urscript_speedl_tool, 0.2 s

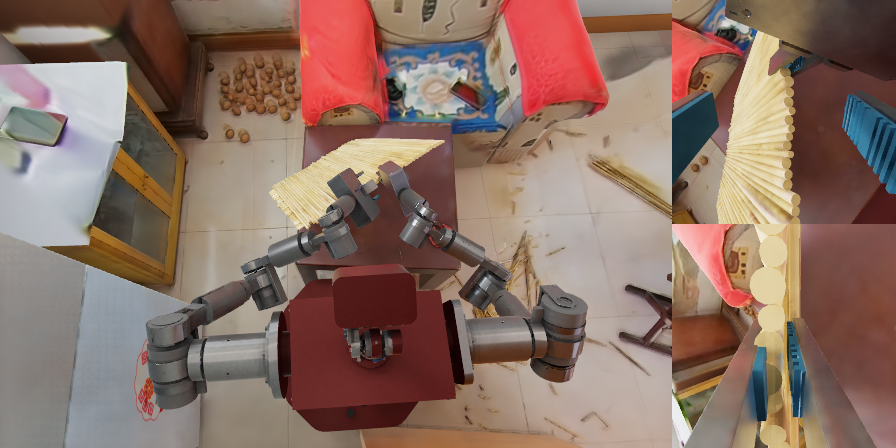R 130 1130 547, -29 68 67, 39 72 -57, 9. L 80 1043 471, 34 74 58, 57 33 -75, 73. Camera 1416, -1 95 33, 100 1 0

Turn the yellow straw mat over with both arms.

speedl(in_tool([-0.030, 0.047, 0.029, 0.19, -0.02, 0.01]), a=5) # right
rq_move(255) # right
speedl(in_tool([0.005, -0.008, -0.016, -0.06, 0.02, -0.21]), a=5) # left
rq_move(0) # left
